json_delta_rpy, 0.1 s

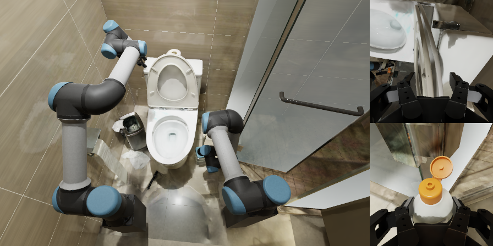R 454 -334 211, 24 -68 -69, -96 -29 -5, 57. L 828 230 820, 7 -47 -88, 100 4 6, 56. Camera -186 43 1641, 55 -4 -84, -6 -100 0

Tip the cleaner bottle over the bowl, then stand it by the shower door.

{"right": {"rotation": {"roll": -0.2, "pitch": 0.0, "yaw": 0.0}, "grip": 0.94}}
